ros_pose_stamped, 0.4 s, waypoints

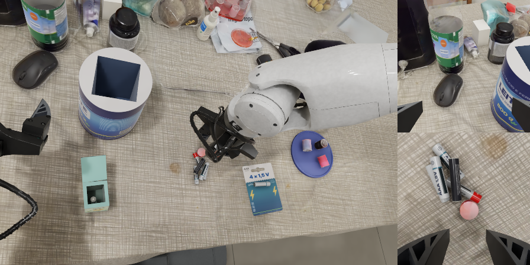R 337 -71 63, 0 0 -100, 66 75 0, 32. L 360 306 220, 78 -22 -59, -27 -96 0, 90. Camera 148 204 704, 30 -34 -89, -10 -94 32
right_pose: {position: {x: 0.3373, y: -0.0711, z: 0.0634}, orientation: {x: -0.351, y: -0.936, z: 0.001, w: 0.002}}
right_gripper: {position: 0.0323}
left_pose: {position: {x: 0.3597, y: 0.3063, z: 0.2195}, orientation: {x: 0.883, y: -0.122, z: 0.449, w: 0.064}}
left_gripper: {position: 0.0898}

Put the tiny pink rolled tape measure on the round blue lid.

right_pose: {position: {x: 0.3289, y: -0.0606, z: 0.0122}, orientation: {x: -0.341, y: -0.940, z: 0.001, w: -0.001}}
right_gripper: {position: 0.0319}
